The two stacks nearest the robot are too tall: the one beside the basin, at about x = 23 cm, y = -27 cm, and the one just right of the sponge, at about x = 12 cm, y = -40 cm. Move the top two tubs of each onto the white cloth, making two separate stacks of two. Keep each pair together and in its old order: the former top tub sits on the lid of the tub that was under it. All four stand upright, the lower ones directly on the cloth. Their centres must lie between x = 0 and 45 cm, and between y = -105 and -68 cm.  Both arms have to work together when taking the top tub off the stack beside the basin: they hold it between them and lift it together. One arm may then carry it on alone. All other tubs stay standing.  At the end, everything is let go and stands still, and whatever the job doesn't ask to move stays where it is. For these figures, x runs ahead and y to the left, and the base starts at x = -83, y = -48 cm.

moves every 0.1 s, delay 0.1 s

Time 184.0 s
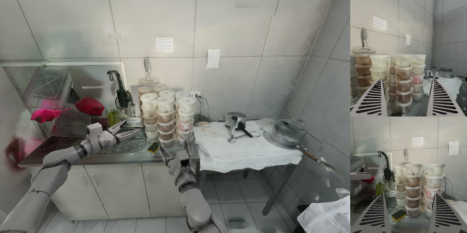C530 R497617393476500597597500524119e547601230 L444607416566500575575500434119e407586271 E500530

B521503501
B521503501
B522503501
B522504501
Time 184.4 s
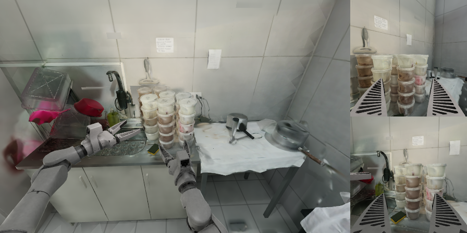C530 R493620388476500597597500524119e541604225 L440610411566500575575500434119e402589267 E500530

B522504500
B522504501
B522504501
B522503500
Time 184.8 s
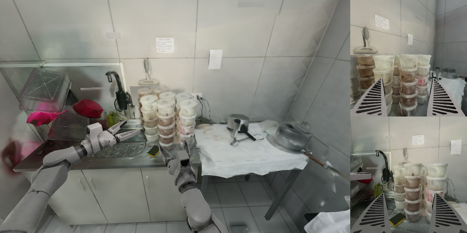C531 R494618389476500597597500524119e542602226 L440608413566500575575500434119e403587268 E500530

B522503500
B522503501
B521504501
B521504501
